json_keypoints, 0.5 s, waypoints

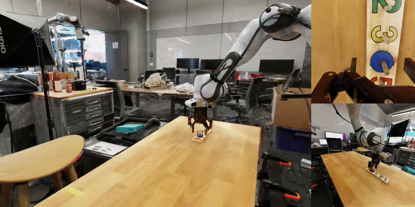R 560 -223 32, 1 -1 -100, -100 0 -1, 76. Camera 238 803 435, 51 -84 -21, -85 -52 0
{"arm": {"points": [559.4, -222.1, 151.8, 608.2, -223.0, 32.1, 512.1, -222.6, 31.5]}}

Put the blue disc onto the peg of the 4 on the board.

{"arm": {"points": [556.0, -219.8, 247.3, 609.7, -220.5, 127.1, 501.7, -219.9, 127.4]}}
